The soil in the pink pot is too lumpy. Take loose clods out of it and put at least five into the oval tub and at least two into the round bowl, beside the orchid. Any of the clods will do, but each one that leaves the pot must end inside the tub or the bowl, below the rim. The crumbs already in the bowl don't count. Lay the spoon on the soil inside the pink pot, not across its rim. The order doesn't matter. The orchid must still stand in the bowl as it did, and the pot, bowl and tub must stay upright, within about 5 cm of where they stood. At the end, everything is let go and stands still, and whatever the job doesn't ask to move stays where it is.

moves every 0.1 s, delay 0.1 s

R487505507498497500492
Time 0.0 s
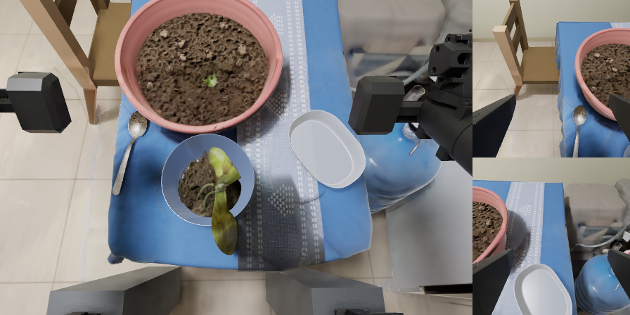C574 R561591307500562578600499501087 L434592306499564577600501501086

R474511513496494499492
R459516520493491498489
R453519525492490498488
R450521527492489498486
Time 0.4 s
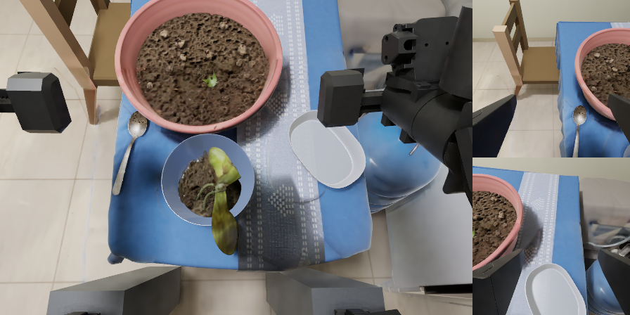C574 R547597314492569572599498513064 L434592306499564577600501501086

R451522526492490498490
R450522526492490498484
R450522526491489498493
R452524527491489498489
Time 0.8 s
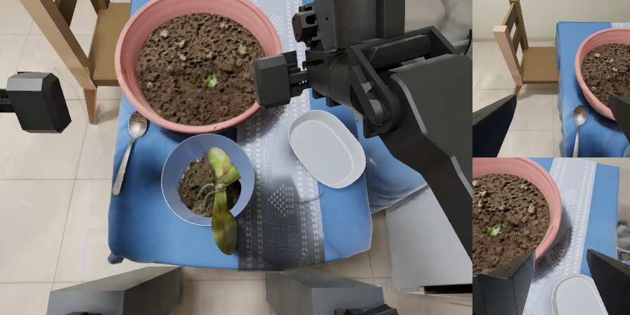C574 R527607325485578561596497528037 L434592306499564577600501501086

R452524527492489498500
R453525527492489498500
R453525527492489498500
R458528526494492499500
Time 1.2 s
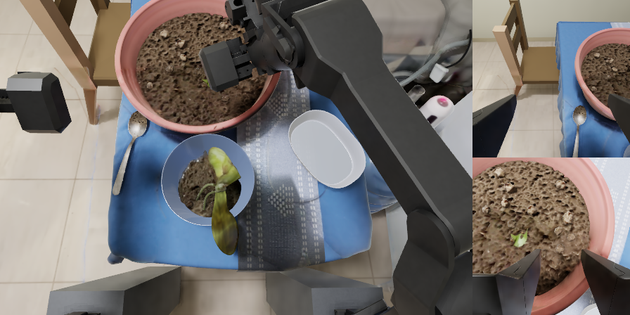C574 R508618336478585548591499542035 L434592306499564577600501501086

R461528526496495500500
R472525521
R482520516
R493510509
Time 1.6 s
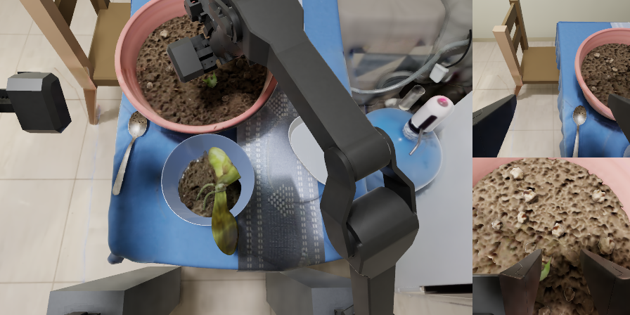C574 R496629344476587543588501547035 L434592306499564577600501501086

R498502504
R500498501
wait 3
R498509506501501500500
R496519511
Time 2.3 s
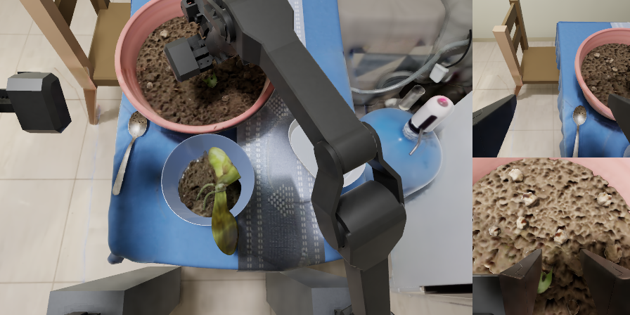C574 R495631346476586544589501546035 L434592306499564577600501501086

R495524512
R495523512501500500500
R496515509
R497511505
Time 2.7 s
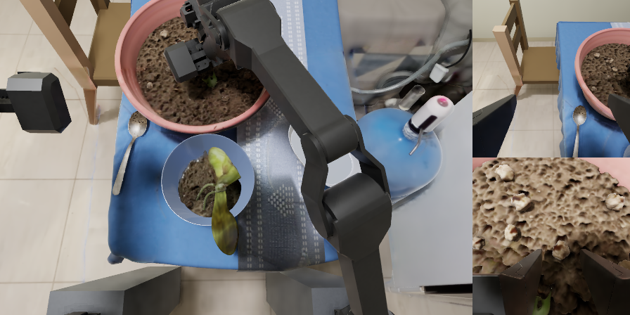C574 R493639350476586545589500546035 L434592306499564577600501501086

R498507502499500500466
R499504502499500500466
R500500502500500500481
R500501500500500500490
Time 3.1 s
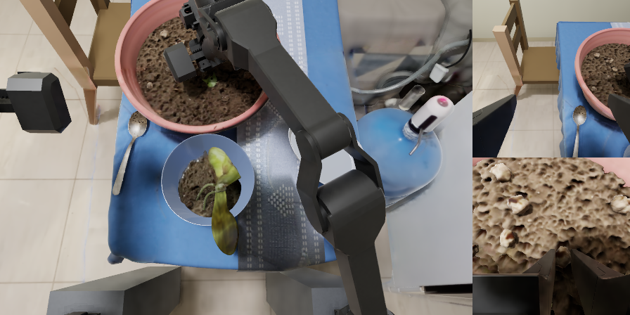C574 R493640351476586545589501546012 L434592306499564577600501501086

R503492494500500500490
R506483489500500500490
R508472483
R509467481
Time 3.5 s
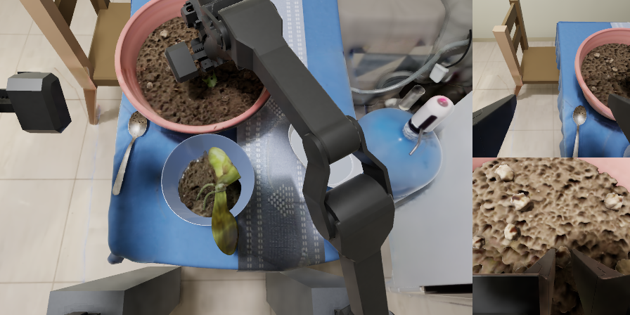C574 R495634347476586545589500546012 L434592306499564577600501501086

R509469482
R508474483
R504487490
R501496496
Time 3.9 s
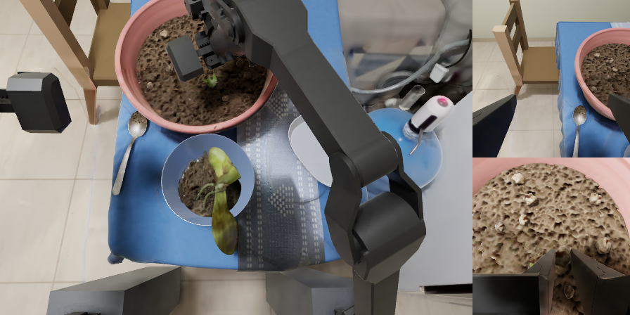C574 R498623341476586545589500546012 L434592306499564577600501501086

hold
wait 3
R514496493497501499490
R528491485495501498490
R544493477493501496490
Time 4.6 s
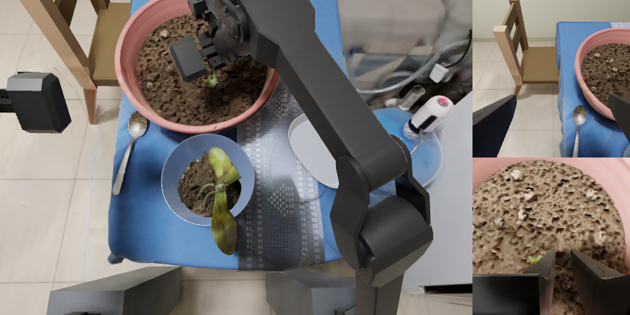C574 R505621337479588542590501544012 L434592306499564577600501501086

R551497472492501496490
R554507470491502496490
R554514470491502496490
R550525473491502496490
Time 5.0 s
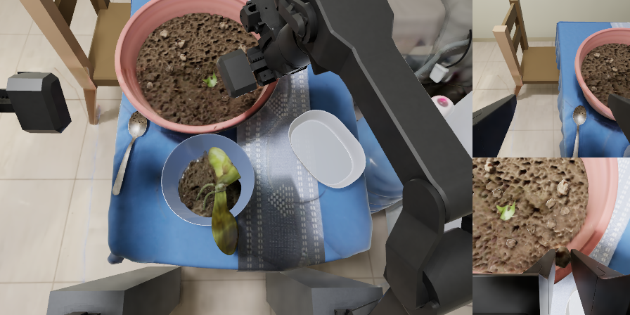C574 R527624325485594531591501542011 L434592306499564577600501501086

R548531474491501496490
R542540478491501496490
R537546481491502496490
R526551487493501497490
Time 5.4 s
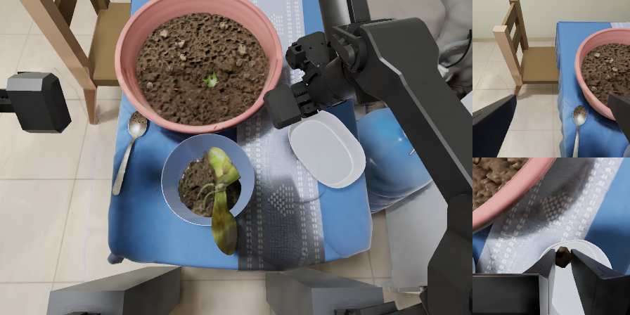C574 R542637317489597521592502540011 L434592306499564577600501501086

R518552492496500498490
R509542496
R504531498
R501516500500500500514
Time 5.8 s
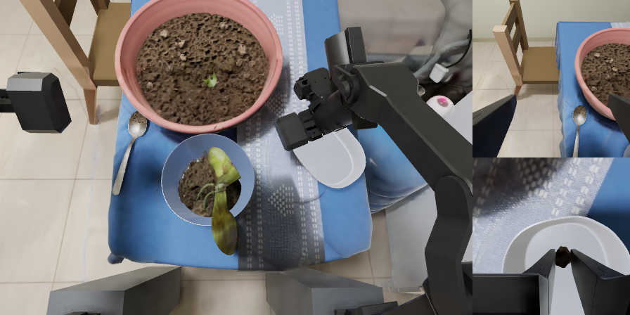C574 R546654314491598517592502539011 L434592306499564577600501501086

R500509500500500500511
R500503501500500500511
hold
hold
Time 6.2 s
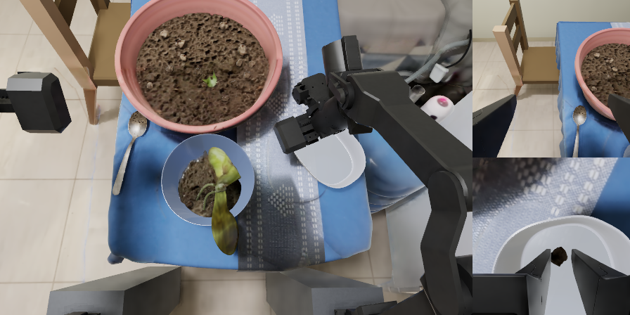C574 R547656314491598517592502540023 L434592306499564577600501501086

hold
hold
R498482499501499501500
R496463499503498501500
R487445503506497502500
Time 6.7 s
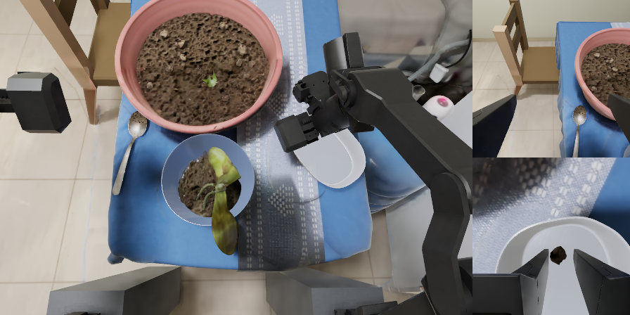C574 R546647315490598519591501541023 L434592306499564577600501501086

R478440505506496503500
R463444510506496504500
R454452512506497504500
R444467516506497503505
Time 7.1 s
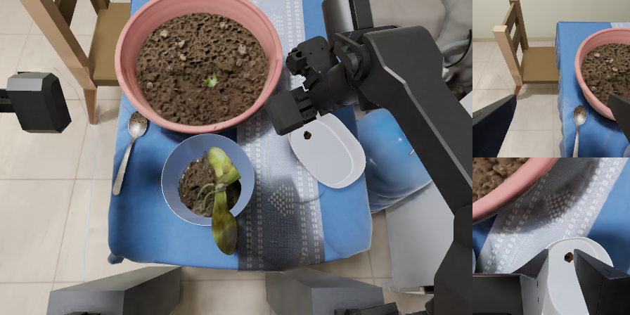C574 R533628319485595526589502545023 L434592306499564577600501501086

R441477518506496503505
R439490521506496503507
R437497522506496503500
R440509523505497503500
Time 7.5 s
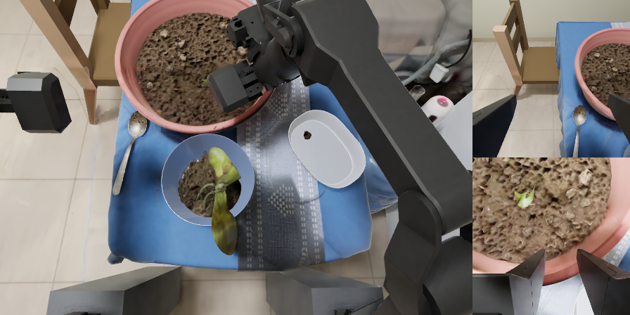C574 R508623327479592533586501550032 L434592306498564577600501501086

R443515524504498502500
R458518521
R471516517
R487510509
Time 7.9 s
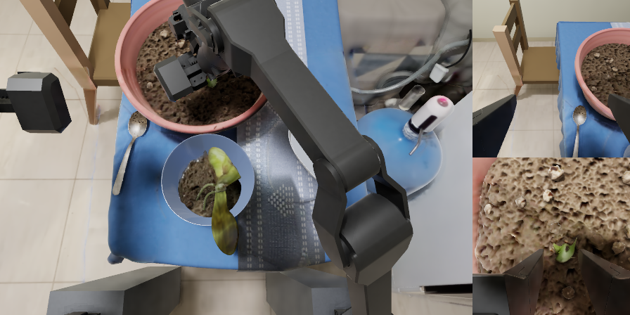C574 R491630335478591535585501552032 L434592306498564577600501501086

R496503503
hold
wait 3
R497508504501500501500
R495517508
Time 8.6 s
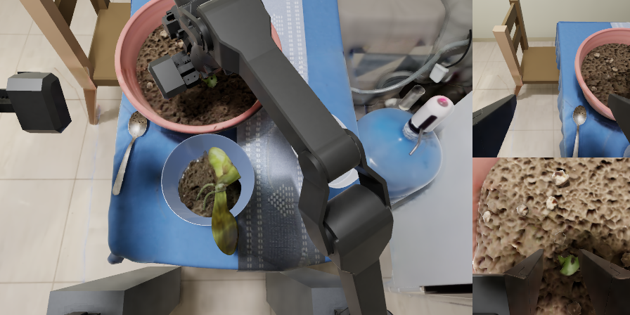C574 R489632337477591536585501552032 L434592306498564577600501501086

R494520509
R495519508
R496513506
R497509505
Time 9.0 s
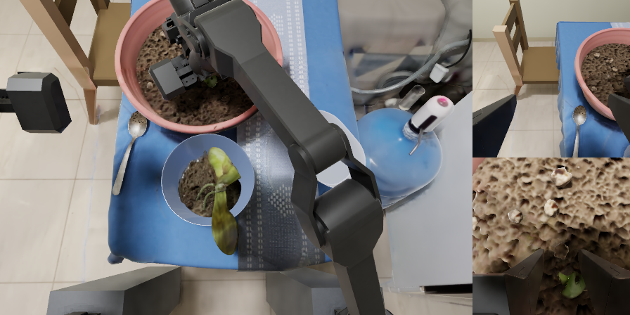C574 R488639340477590536586501552032 L434592306498564577600501501086

R498505502500500501469
R499503501500500501469
R499501500500500500485
R501494500501501501492
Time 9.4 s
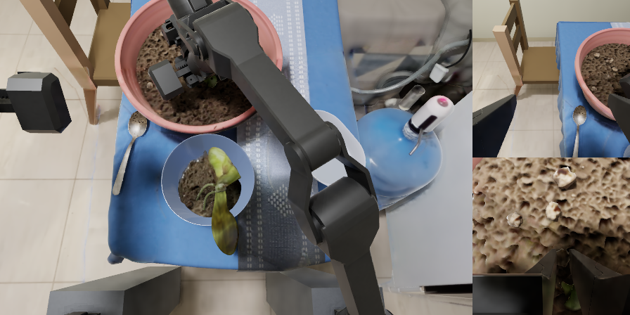C574 R487640340476590536585501552010 L434592306498564577600501501086

R505483493500501500492
R509468485500500500492
R511457481
R511455480
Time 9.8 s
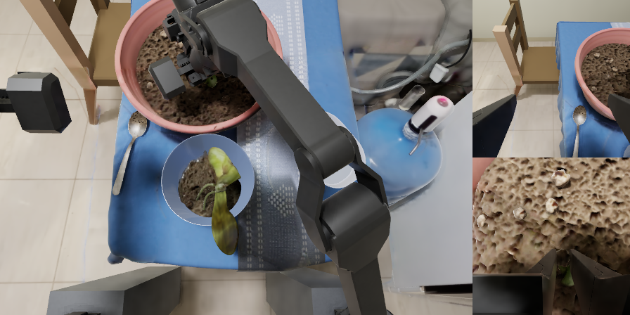C574 R490627335476590537586501552009 L434592306498564577600501501086

R507474488
R502491496
hold
hold
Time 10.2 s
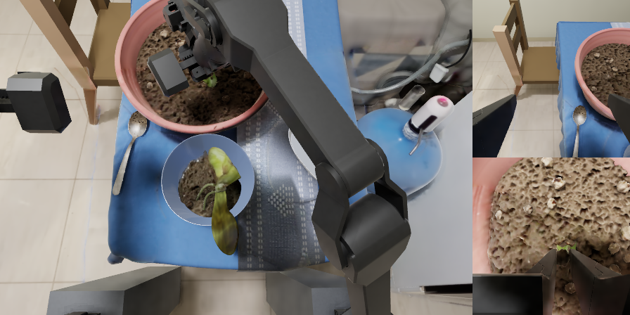C574 R491623333476590537586501552009 L434592306498564577600501501086

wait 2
R516495493498501499492
R532490486496502498492
R550493479495504497492 L513508511496503501488
R559498476494504496492 L526515521491505501488
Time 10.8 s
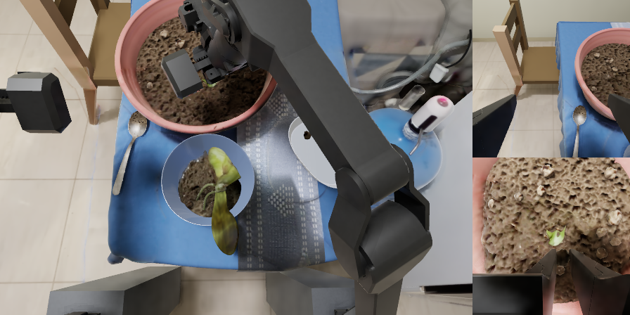C574 R503620328480592533587502549009 L435592307499565576600501500078

R562507475493504496492 L538524531487508502478
R561512475493504497492 L543527536485509502486
R559522476493504497492 L545531539484510502473
R557528477494504497492 L545531539484510502491
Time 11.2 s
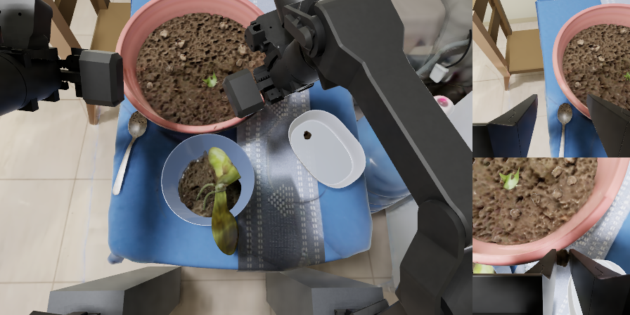C574 R530625317486596525590502543009 L454605323506581558599503486038

R551538480494504496492 L544533538484510502483
R546545482494504496492 L543534538484510502500
R535552487495503497492 L539536536486509502495
R526555491496502498492 L536538534489508502505
